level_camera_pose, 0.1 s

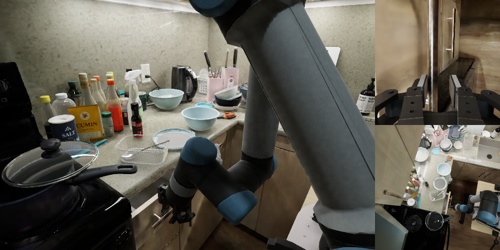R -55 498 466, -29 93 23, 73 37 -57, 26. Camera 420, 0 39 92, 100 0 0
R486625366471593523573537443026

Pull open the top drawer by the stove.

R490625364474594521574533442026
